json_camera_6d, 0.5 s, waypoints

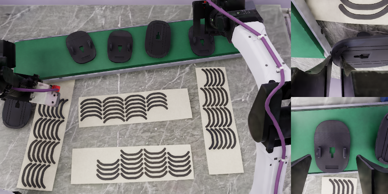R 201 -219 919, -8 -32 94, 99 -9 6, 79. L -377 -23 879, 3 13 99, -18 98 -12, 13. Camera 863, 2 -39 -92
{"right": {"position": [0.201, -0.219, 0.919], "rotation": [-0.065, -0.943, -0.327, 0.995, -0.088, 0.056], "gripper": 0.079}, "left": {"position": [-0.377, -0.023, 0.879], "rotation": [0.983, 0.176, -0.057, -0.182, 0.976, -0.120], "gripper": 0.013}}

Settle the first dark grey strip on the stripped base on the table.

{"right": {"position": [0.201, -0.219, 0.919], "rotation": [-0.065, -0.943, -0.327, 0.995, -0.088, 0.056], "gripper": 0.079}, "left": {"position": [-0.377, -0.023, 0.879], "rotation": [0.983, 0.175, -0.056, -0.181, 0.976, -0.121], "gripper": 0.000}}
